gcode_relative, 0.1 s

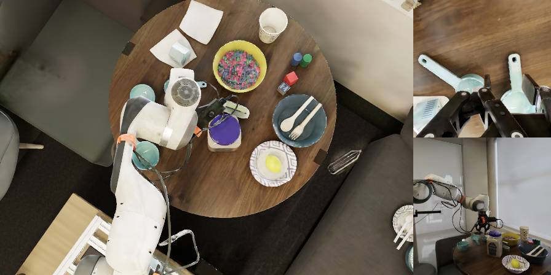R 539 214 106, 1 17 -98, -97 24 3, 45. Camera 346 -30 1481, 12 8 -99, 55 -83 0

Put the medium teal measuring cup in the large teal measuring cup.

G91 G1 X-2.0 Y3.8 Z-2.8 A0.1 B0.1 C0.6 S45.8
